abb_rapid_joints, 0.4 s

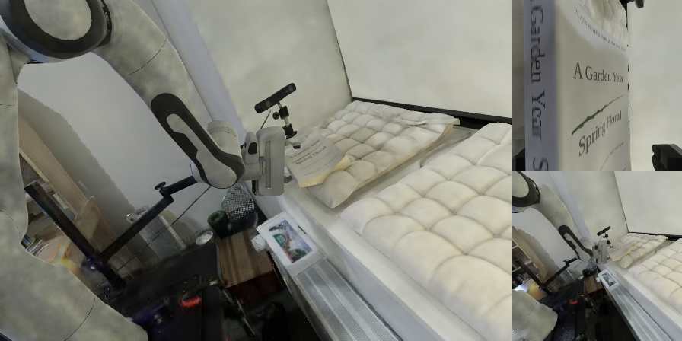R joints 22 35 18 -127 -134 120 112, 513 318 88, 93 -2 -37, 37 -1 93, 78. Camera 413 -374 445, -2 90 -43, 91 -17 -39
MoveAbsJ [21.7,35.0,18.2,-126.6,-133.8,119.7,112.3], vmax, fine, tool0;
g_MoveTo 77.5;

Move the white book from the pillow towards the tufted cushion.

MoveAbsJ [21.7,35.4,18.2,-126.1,-133.8,119.9,112.0], vmax, fine, tool0;
g_MoveTo 65.5;
